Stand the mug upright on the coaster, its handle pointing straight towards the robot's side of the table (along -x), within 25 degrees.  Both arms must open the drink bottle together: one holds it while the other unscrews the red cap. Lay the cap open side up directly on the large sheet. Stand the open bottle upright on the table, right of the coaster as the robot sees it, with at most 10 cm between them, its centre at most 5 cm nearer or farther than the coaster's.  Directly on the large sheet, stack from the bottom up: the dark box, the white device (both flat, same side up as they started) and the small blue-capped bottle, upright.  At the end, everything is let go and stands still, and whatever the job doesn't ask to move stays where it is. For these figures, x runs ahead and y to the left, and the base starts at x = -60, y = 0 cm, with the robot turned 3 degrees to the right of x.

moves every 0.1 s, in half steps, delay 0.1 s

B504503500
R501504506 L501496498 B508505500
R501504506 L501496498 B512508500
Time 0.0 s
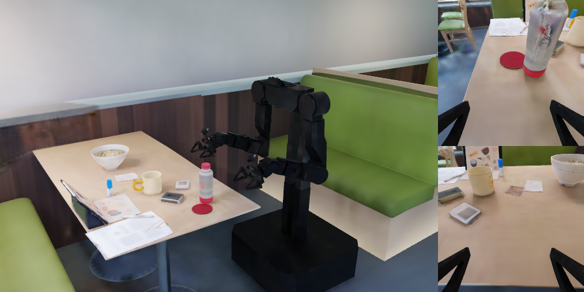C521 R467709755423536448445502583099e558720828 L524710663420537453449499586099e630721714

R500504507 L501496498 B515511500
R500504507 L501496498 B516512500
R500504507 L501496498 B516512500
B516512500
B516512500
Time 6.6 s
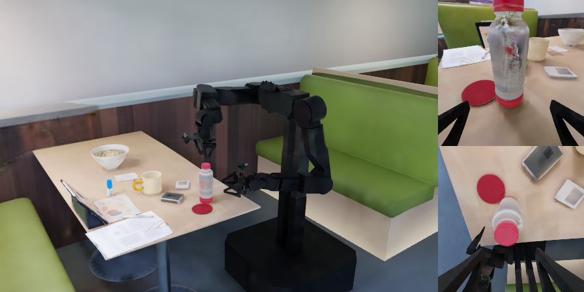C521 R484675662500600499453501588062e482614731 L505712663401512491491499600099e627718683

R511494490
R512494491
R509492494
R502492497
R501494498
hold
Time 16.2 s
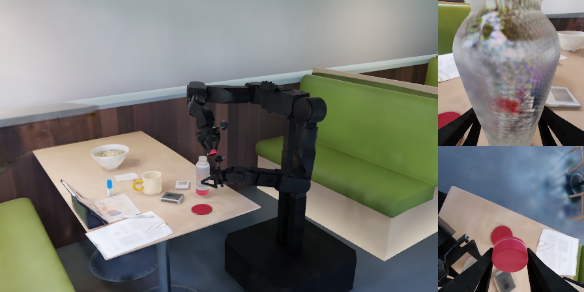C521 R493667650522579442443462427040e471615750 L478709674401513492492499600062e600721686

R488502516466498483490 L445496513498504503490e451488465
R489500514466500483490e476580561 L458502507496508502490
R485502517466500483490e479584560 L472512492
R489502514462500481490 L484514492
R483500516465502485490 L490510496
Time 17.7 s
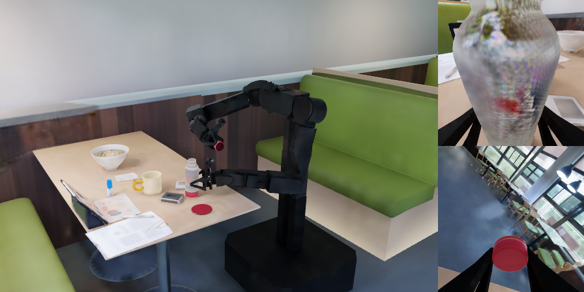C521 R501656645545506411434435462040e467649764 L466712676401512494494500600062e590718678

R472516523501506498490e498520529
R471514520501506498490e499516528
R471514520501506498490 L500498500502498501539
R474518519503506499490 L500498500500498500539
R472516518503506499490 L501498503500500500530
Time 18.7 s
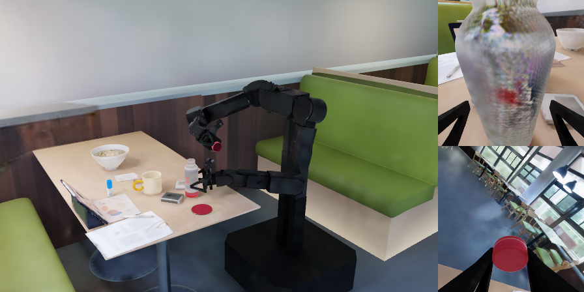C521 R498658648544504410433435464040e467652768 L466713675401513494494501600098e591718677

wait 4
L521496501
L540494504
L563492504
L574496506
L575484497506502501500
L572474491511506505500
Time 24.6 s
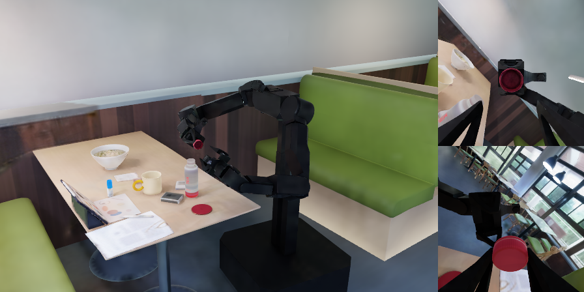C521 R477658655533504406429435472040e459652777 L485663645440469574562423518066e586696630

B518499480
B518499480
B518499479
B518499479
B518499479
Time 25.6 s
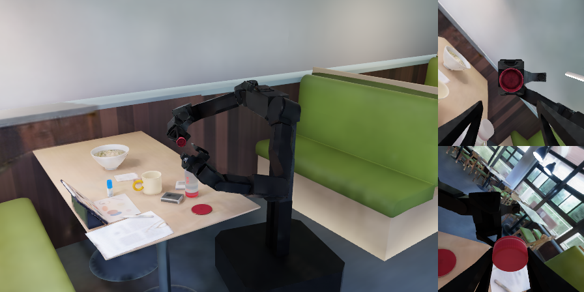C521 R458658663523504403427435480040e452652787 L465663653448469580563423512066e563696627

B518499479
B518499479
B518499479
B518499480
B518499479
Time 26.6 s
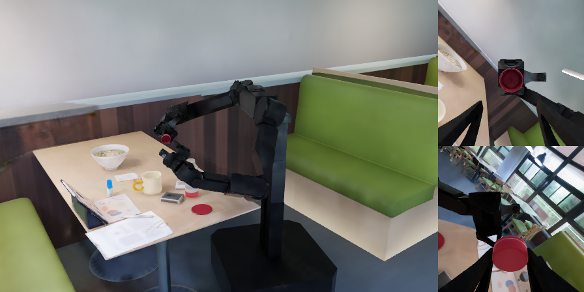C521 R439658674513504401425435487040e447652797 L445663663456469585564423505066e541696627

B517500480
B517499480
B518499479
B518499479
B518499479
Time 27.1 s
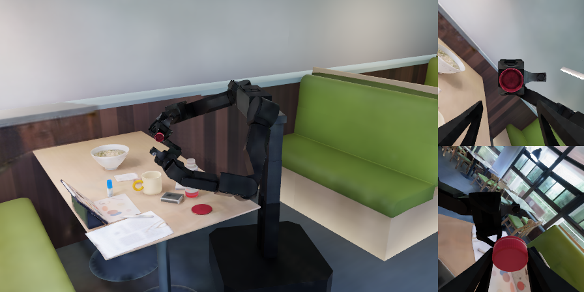C521 R431658679508504400424435491040e444652802 L436663668461469587564423502066e530696627

B518499479
B518499479
B518499480
B513499485
B509500491
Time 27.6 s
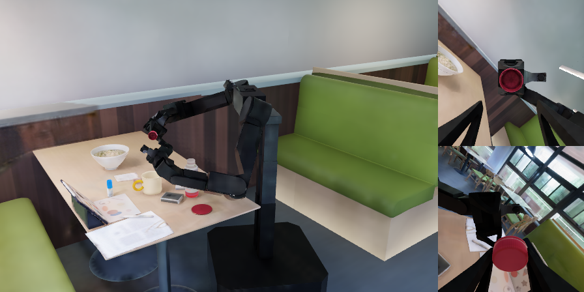C521 R422658686503504400424435495040e442652808 L427663674465469589564423499066e519696629

hold
hold
hold
hold
hold
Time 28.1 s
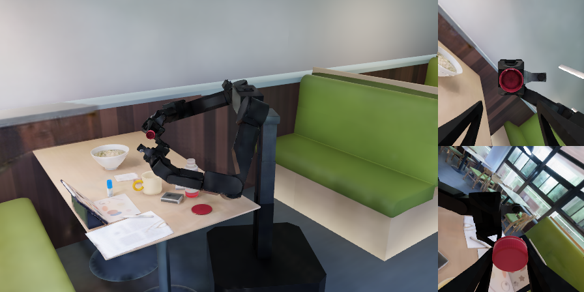C521 R420658688502504400424435496040e442652810 L425663676467469589564423498066e515696630

L492492515
L484484532
L485476542e469518536
L489480541e472524543
L493480525505502505500
L494486517
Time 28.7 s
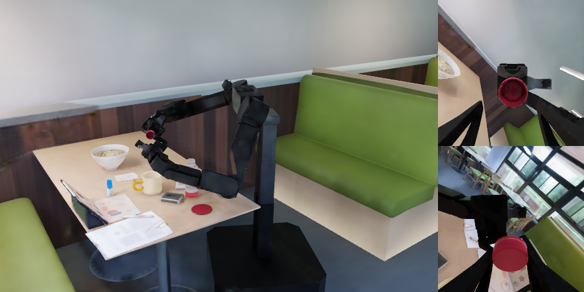C521 R420658688502504400424435496040e442652809 L421661683467470589564423498066e511699635

L494488513
L496492518e488516529
L498494514e492518531
L497486512506500503500
L497492510
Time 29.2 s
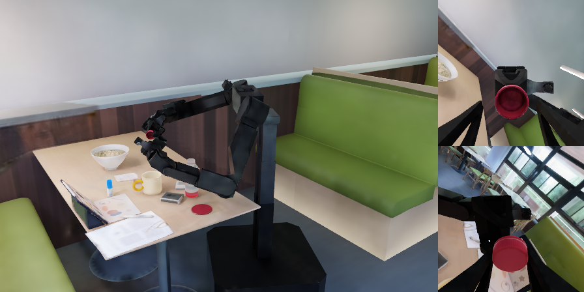C521 R420658688502504400424435496040e442652809 L420659687467470590564423497066e508701639

L497492508
L499494510
L497496510e493512523
L499496508e493510521
L500488504
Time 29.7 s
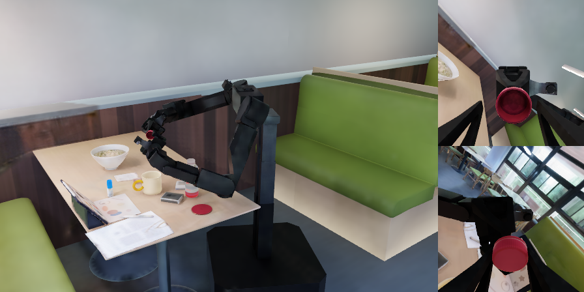C521 R420658688502504400424435496040e442652810 L419659689467471590564423498066e507702641

L500494498
L500496498
L500496498
L500496498
L500496498500500500460
L500496498500500500460
L500498498500500500473
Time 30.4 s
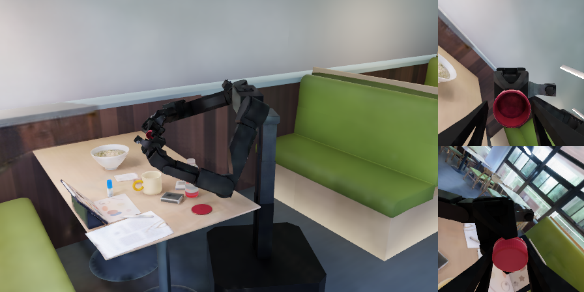C521 R420658688501504400424435496040e442652810 L419658689468470590564424498046e507703643

L500500498500500500486
L500500498500498500486
L498500498500498500486
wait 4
R502498500500500500533
R502498500500500500533
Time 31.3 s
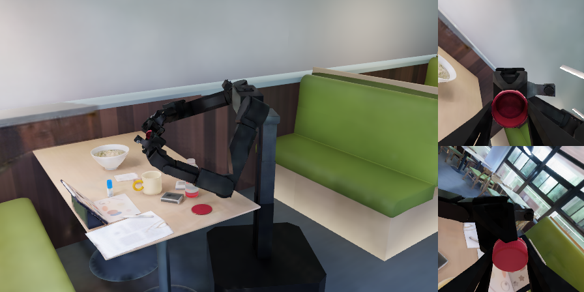C521 R420658688501504400424435496043e442652810 L419658689467469589565424498040e507703643

R502500500500500500525
R500500502500500500506 L501504504
L501504504
L501504504
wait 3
R499500522
R501498542
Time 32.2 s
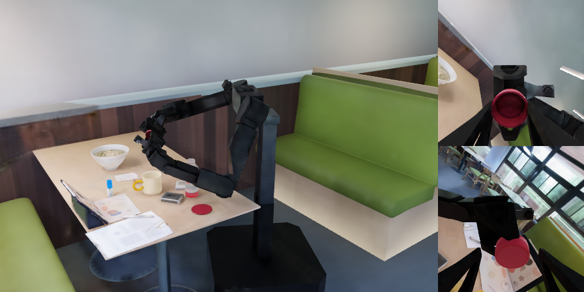C521 R420658688502504400424435496070e442652811 L419657688467469589565424498040e507703643

R496498564 L500500480
R499494570 L501500458
R507500571 L498508433496496499490
R513508570 L497516415490492503490
R520518567 L503524416487492504490
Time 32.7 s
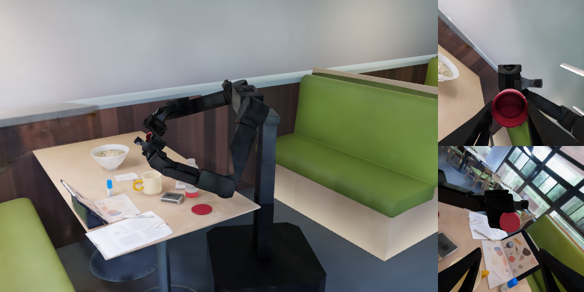C521 R420659704501504400424435496070e447651824 L421659682468472591566425500040e508701640

R524520566501500496500e537518557 L504532420485490504490
R524520564501498494500e537516555 L509538427483488504490
R524516562499498494500 L511546427481488504490
R524516564501498492500 L515556431475488503490
R526516564501496490500 L513558429473486503490e539466444
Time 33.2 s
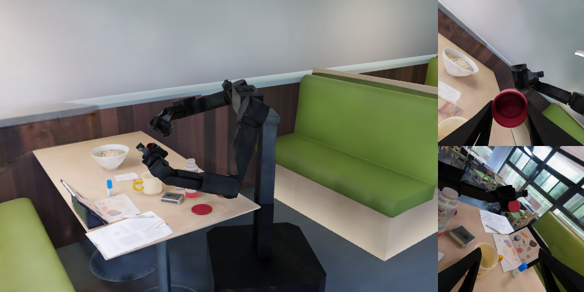C521 R426665720503505400421439495070e456654838 L423667667465483592572432515040e513698632

R526516564500496488500 L515552429469486502490e542454435
R526516564500496486500 L517562430464486498490
R528518564502494482500 L516556437464484500490
R526516564502494482500 L516552439466484498490e540458455
R524514564502494482500 L516538434464484499490e543448447
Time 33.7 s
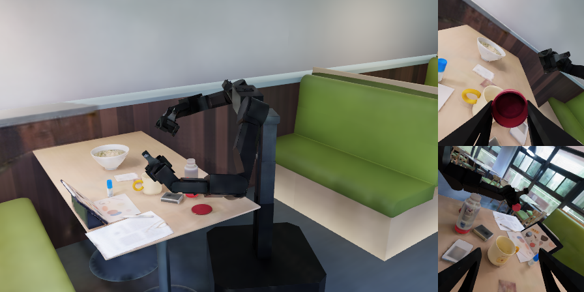C521 R433669737509505400415448490070e465651850 L427679653455507589572444541040e521691622

R526518566505494478500 L519546432457486493490
R526516566505494476500 L517540444465486494490
R524514566505494476500e538490533 L517540446465486494490
R522514567505496476500e537492529 L520528440465486494490
R514508566501498478500 L518520440465486494490
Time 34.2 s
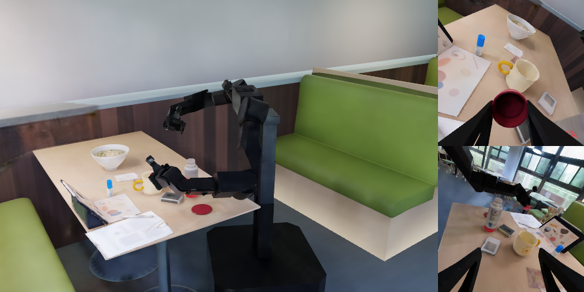C521 R442673753518506402408467480070e474647859 L430691639446539575563460566040e529683614

R511504570502496480500 L517524442465488492490e529466475
R511508570503498478500 L517526444465488490490e527468477
R514508568502498480500 L520530438464486485490
R517510571504498482500 L519530442468488484490
R516510568506498485500 L520530438470488484490
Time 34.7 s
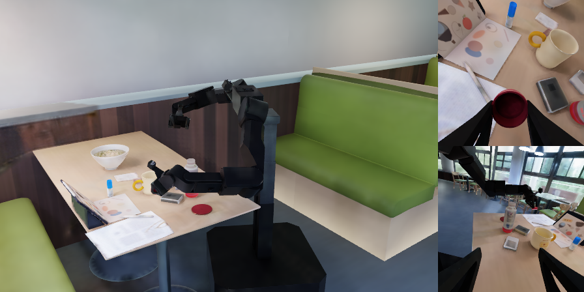C521 R448673770526503403405484474070e482643866 L433700625444565552551478583040e535677609

R515508570504500484500 L519528430470488484490
R515506570503500488500 L519532432474490483490
R517506571503500488500 L519536430476490481490
R516500568503502490500 L517538428480488483490
R516498568503502492500 L511528427483490488490
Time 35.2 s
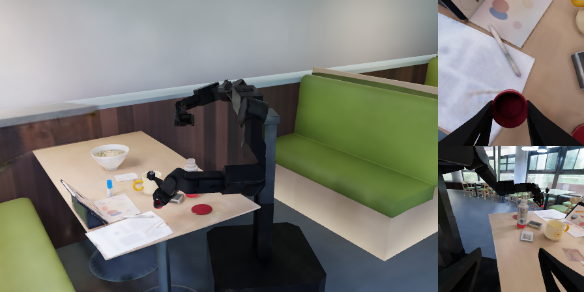C521 R455675787530502405405497470070e491637871 L438709610452583529542492590040e536672607

R515494570 L511530427485490488490
R514494564 L509532431487490488490
R507496541 L506518452493494493490
R506496531 L504520466495494495490
R506496529 L502526472495494495490
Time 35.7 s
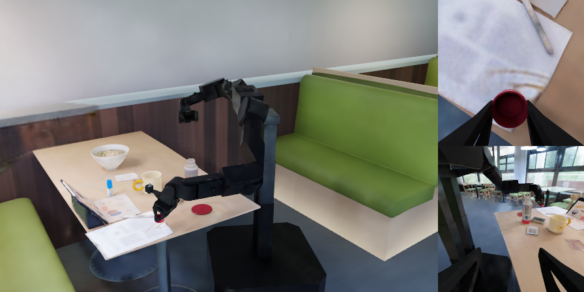C521 R459674801529502404404500471070e499632874 L440718598459589518537499593040e534671606

R505494527 L502526480497496496490
R500498514 L497522490
L496522500
L494522503
L495514505
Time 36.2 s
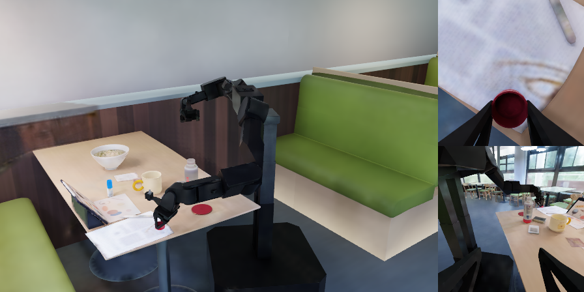C521 R460673805529502404404500471070e501631875 L441723594461591514536501593040e533671606

L496512503
L494512503
L496518503
L495516505
L496512503
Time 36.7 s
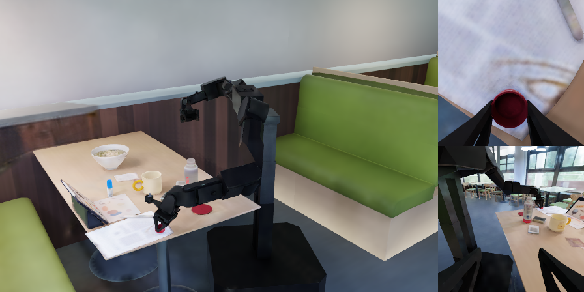C521 R460674805529502404404500471070e501631875 L441727594461591514536501593040e532672607

L496508501
L496506503
L494502503
L493502505
L494502503
L494500503
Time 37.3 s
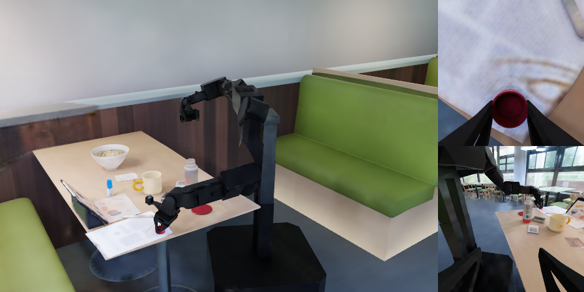C521 R460674806529502404404500471070e501631875 L441728594461591514536501593040e532672607

L496500503502500500525
L498500504502500500525
L500500502502500500519
hold
hold
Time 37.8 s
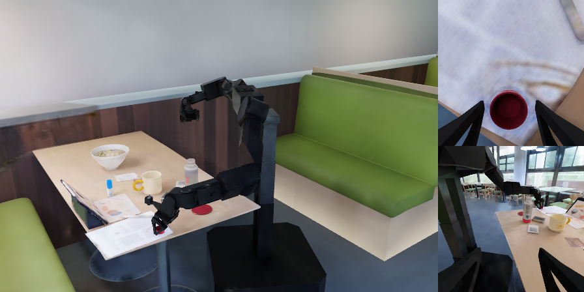C521 R460674806529502404404500471070e501631875 L440728594461591515536500593062e531672607

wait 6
L502476498
L504454497
L504434497
L507420493
L496430514496500503500
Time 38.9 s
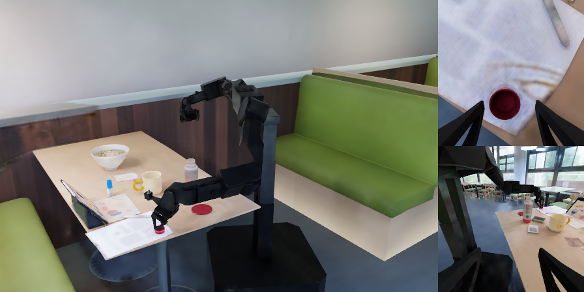C521 R460674806529502404404500471070e501631875 L441721596462591517535498594063e532671607

L489448539
L482466562
L477476570
L472486581e488504502
L469486585502506502500e482500502
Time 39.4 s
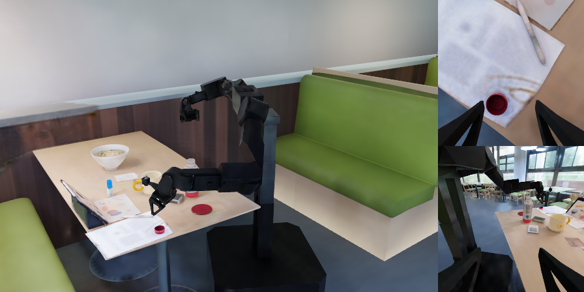C521 R460674806529502404404500471070e501631875 L437711604461591514533500595063e532670606

L474482577496508501500
L470476575498504504500
L469484585498512500483
L469488587494518497483e457490503
L468484577490518497490e452476498
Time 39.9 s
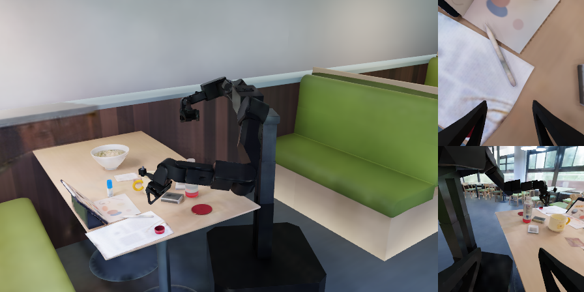C521 R460674806529502404404500471070e501631875 L430708622463592515536499593050e526673608

L479482570487520492500
L480480566489514491500
L472484579491512489500e436484514
L471486585490510487500e428478515
L479482574486508482500
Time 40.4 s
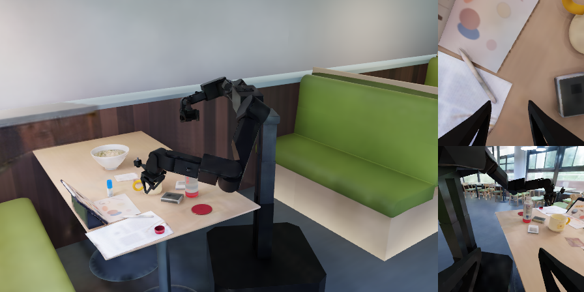C521 R460674806529502404404500471070e501631875 L424706638474596509546504589045e512668610

L476482580490502483500
L480482582490500481500
L483480574486498482500e411398517
L483482572486496484500
L485486575490496487500
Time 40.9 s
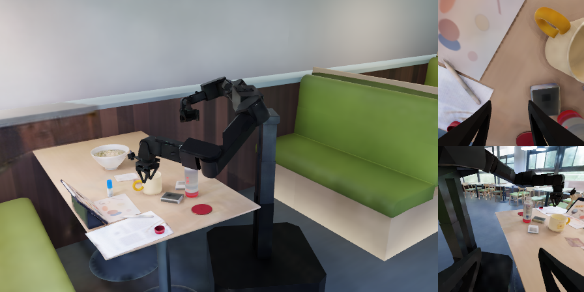C521 R460674806529502404404500471070e501631875 L419701655490600499542505591045e492651614

L487488571493494489500
L492492547495494493500e452452532
L493494537497494496500
L496496530497494496500
L495498538499496496500
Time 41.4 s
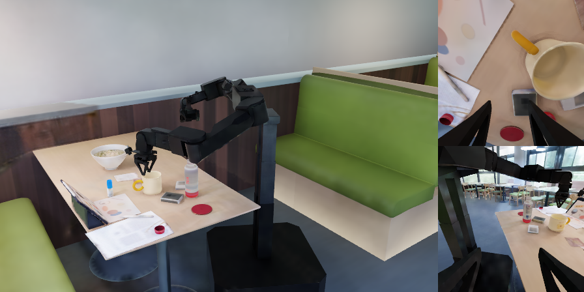C521 R460674806529502404404500471070e501631875 L416698668498600494536506593045e478639622

L494496532498496498500e473468525
L495496522498496498500e477462521
L497500512
L498510514
L500516514
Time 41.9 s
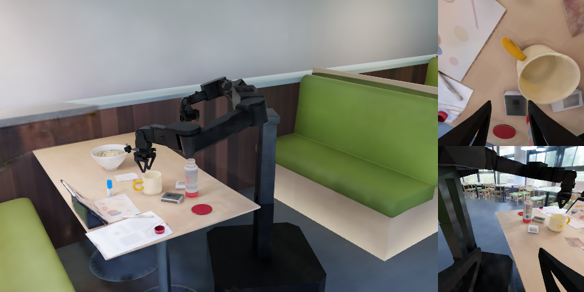C521 R460674806529502404404500471070e501631875 L415698673500600493532506594045e473634627

L500518516500498498500e484474518
L500514512e484464518
L498500500494502501500
L496494501
hold
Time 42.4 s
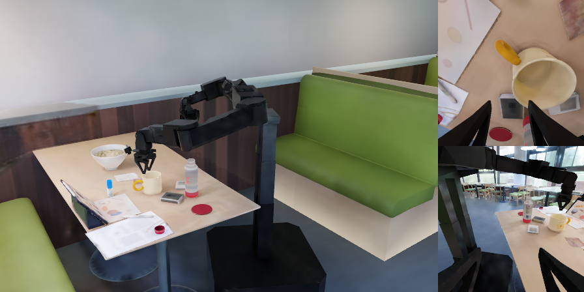C521 R460674806529502404404500471070e501631875 L415700675501600494531506595045e471631629

L504504502
L502502502
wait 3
L501522504
L501540508
L505554509
L507560505e483508520
L504548499e486496518
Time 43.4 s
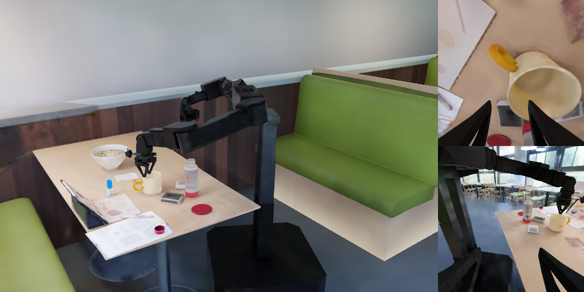C521 R460674806529502404404500471070e501631875 L414707677499600494532506595045e469633631

L503532494497500496500
L488512497
L492514499
L498514500
L502516500e493494509
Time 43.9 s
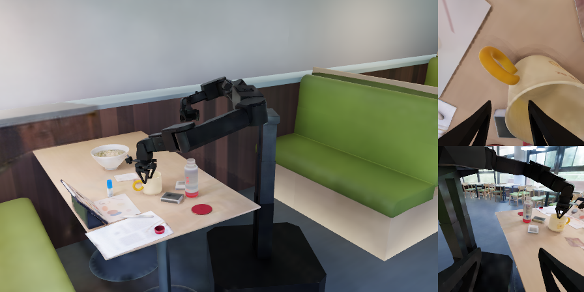C521 R460674806529502404404500471070e501631875 L414713677500600494532506595045e468633633

L504514500e493492509
L504506499
L492490499
L492488501
L492490501
